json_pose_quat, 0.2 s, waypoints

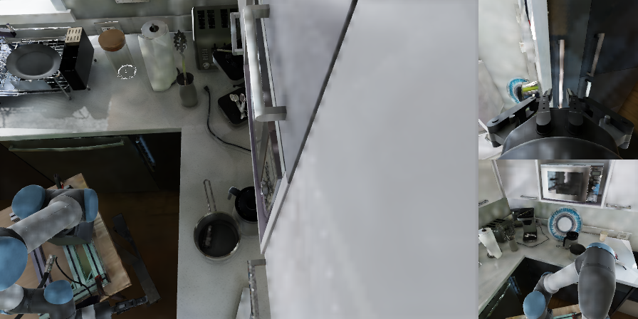R 336 -321 -22, 91 26 -33, -34 0 -94, 32. Camera 686 -410 1238, 3 45 -89, 100 -7 0
{"arm": {"position": [0.336, -0.321, -0.022], "rotation": [0.479, -0.626, 0.522, -0.326], "gripper": 0.032}}

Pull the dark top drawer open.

{"arm": {"position": [0.362, -0.326, -0.041], "rotation": [0.470, -0.630, 0.528, -0.322]}}
